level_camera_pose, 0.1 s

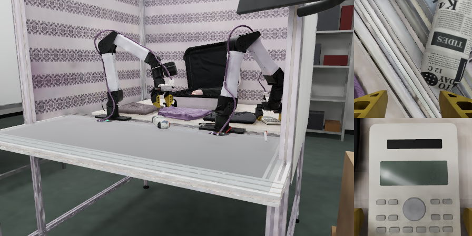R 468 299 1434, 1 86 50, 100 -1 -1, 93. L -68 227 1437, 19 91 -36, -86 -3 -51, 47. Camera 312, 0 20 98, 100 0 0
R617575608501586550600499499093 L483557609519591464414497449047

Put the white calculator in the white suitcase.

R617576608500587550600501500093 L479556604517589458408499461047
